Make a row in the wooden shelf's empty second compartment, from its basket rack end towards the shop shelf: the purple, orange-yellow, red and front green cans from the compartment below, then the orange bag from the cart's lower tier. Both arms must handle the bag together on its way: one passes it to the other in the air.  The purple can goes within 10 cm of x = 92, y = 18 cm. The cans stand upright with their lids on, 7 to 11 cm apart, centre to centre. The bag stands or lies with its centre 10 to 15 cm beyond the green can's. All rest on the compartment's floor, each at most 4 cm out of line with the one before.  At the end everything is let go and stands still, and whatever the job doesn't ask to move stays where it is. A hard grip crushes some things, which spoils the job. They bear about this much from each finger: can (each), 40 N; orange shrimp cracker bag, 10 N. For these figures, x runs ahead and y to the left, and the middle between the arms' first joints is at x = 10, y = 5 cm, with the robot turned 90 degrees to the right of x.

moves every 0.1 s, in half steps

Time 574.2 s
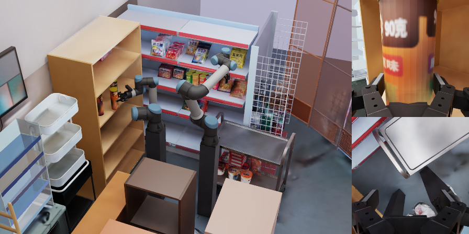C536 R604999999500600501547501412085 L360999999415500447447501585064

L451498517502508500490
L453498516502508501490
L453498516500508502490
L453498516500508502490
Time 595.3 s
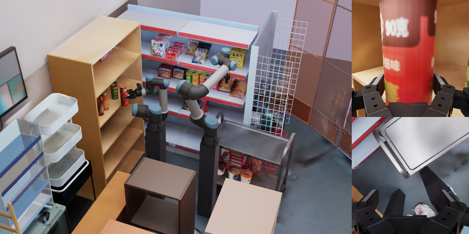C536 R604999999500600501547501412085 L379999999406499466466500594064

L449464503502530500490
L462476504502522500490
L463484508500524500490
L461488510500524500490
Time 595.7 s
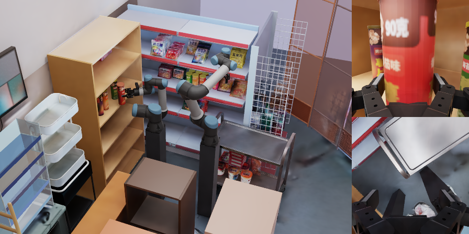C536 R604999999500600501547501412085 L374999999403499477477500597064

L457492511500528500490
L458492513502528500490
L456494513501530498490
L456496513501530498490
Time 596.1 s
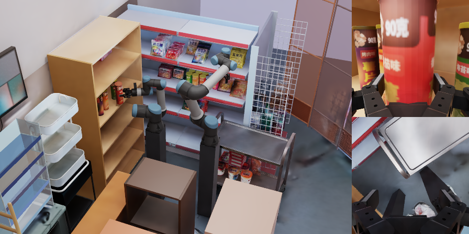C536 R604999999500600501547501412085 L369999999401500488488500599064

L454498514502532500490
L456498513500530500490
L455498516500530500490
L455500516500530500490
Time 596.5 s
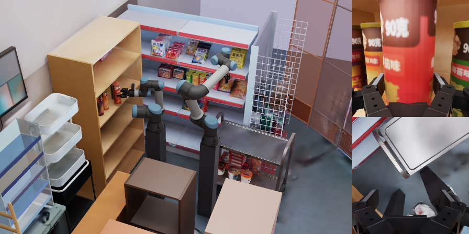C536 R604999999500600501547501412085 L363999999400500501501501600064

L455500516502532500490
L456500515502530500490
L456498513502532500490
L456498513500532500490
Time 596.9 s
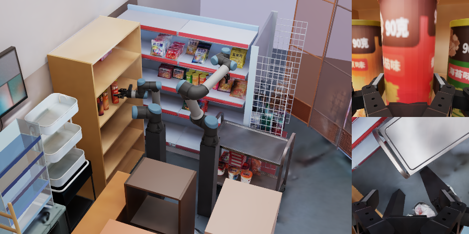C536 R604999999500600501547501412085 L358999999401500514514500599064

L454498514500532500490
L456498513500530500490
L456504513500526500490
L458510513502524500490
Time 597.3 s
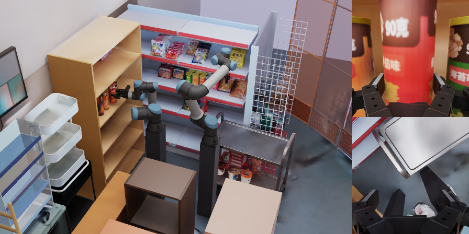C536 R604999999500600501547501412085 L352999999404500526526501596064

L460514512502522500490
L462518512502518500490
L468518510500514500490
L473518509500510500490
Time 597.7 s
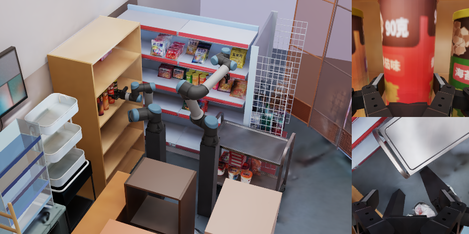C536 R604999999500600501547501412085 L348999999406500534534500594064

L481516507
L486514508
L491510506
L493508506
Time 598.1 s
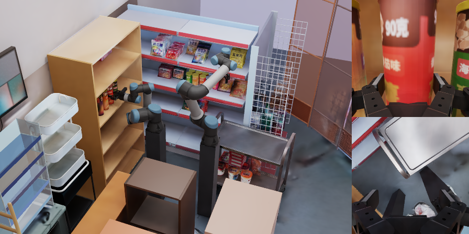C536 R604999999500600501547501412085 L346999999407500536536500593064

L495504505500500502518
L497502505500500502518
L497502505500500500518
L499500502500500500518
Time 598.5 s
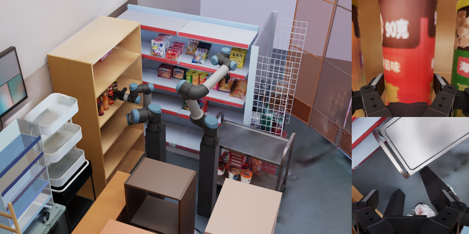C536 R604999999500600501547501412085 L345999999407500536536500593073

L514490497500500500516
L527482491
L559460479
L587440467
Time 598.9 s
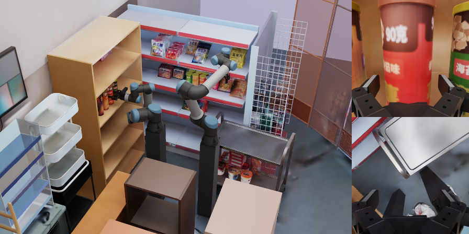C536 R604999999500600501547501412085 L349999999407500536536500593082

L615422456
L633410447
L606428454
L573452465
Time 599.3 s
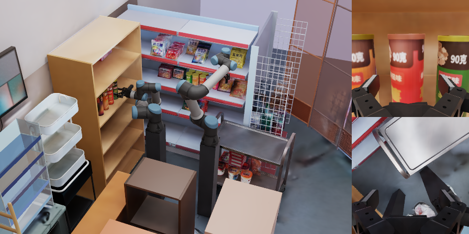C536 R604999999500600501547501412085 L363999999407500536536501593082

L540474477
L519488487
L509494494
L505496495
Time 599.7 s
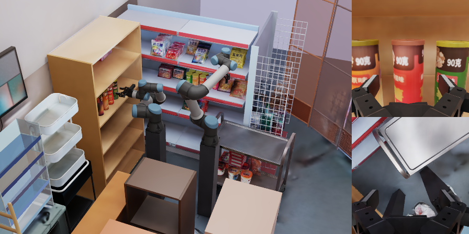C536 R604999999500600501547501412085 L366999999407500536536501593082

L501498498
hold
hold
hold
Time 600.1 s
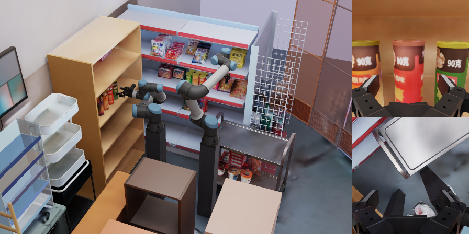C536 R604999999500600501547501412085 L366999999407500536536500593082

hold
R504504501
R520516505499502502500
R544536511500506506500
R577562517499510513500
R610590519498516517500
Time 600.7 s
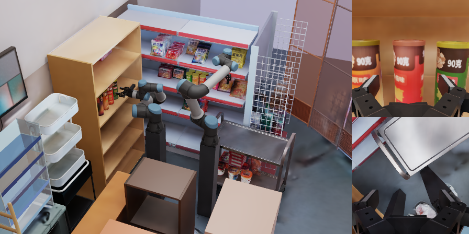C536 R608999999497600501545502411085 L366999999407500536536500593082

R642620515500520523500
R670650504501524527500
R695678487504528532500
R657646482505524526500
